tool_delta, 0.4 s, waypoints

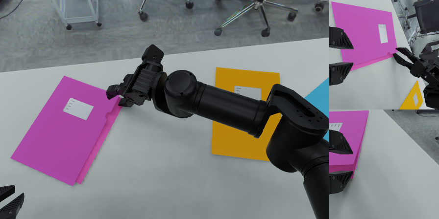R -161 747 358, -52 83 21, 77 56 -31, 34. L -352 610 39, 44 62 65, 83 0 -56, 27. Camera 770, 0 92 39, 100 0 0

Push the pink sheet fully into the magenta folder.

R498484504508500499501 L500500500500500500501
